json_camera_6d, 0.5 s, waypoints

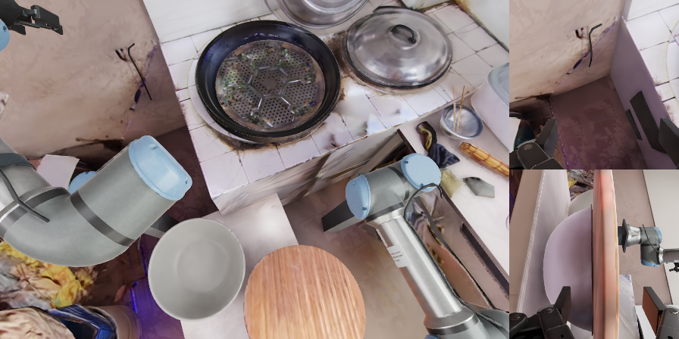R 356 669 930, -90 -43 12, 4 -34 -94, 66. L -542 -356 649, -4 -15 99, 100 -3 3, 88. Camera 1221, 0 -37 -93
{"right": {"position": [0.356, 0.669, 0.930], "rotation": [-0.441, 0.836, -0.325, 0.037, -0.345, -0.938], "gripper": 0.066}, "left": {"position": [-0.542, -0.356, 0.649], "rotation": [-0.023, -0.989, -0.146, 0.999, -0.028, 0.032], "gripper": 0.088}}

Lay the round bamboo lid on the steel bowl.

{"right": {"position": [0.423, 0.712, 0.917], "rotation": [-0.441, 0.837, -0.325, 0.036, -0.345, -0.938], "gripper": 0.065}, "left": {"position": [-0.542, -0.356, 0.649], "rotation": [-0.023, -0.989, -0.146, 0.999, -0.028, 0.032], "gripper": 0.088}}
